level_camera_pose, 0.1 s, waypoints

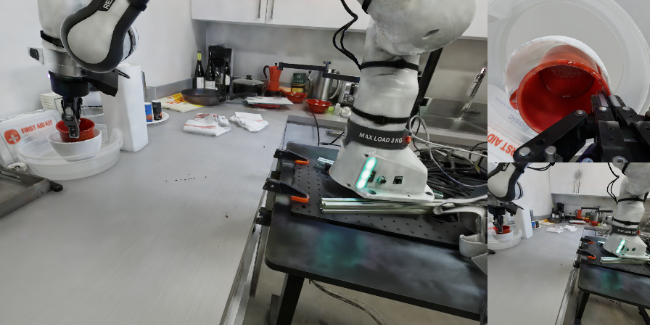R -436 248 598, -24 97 11, 37 19 -91, 5. Camera 373, 3 45 89, 100 -7 0
R391562399476597511537519409005

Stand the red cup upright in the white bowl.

R389564400477597511536520409030
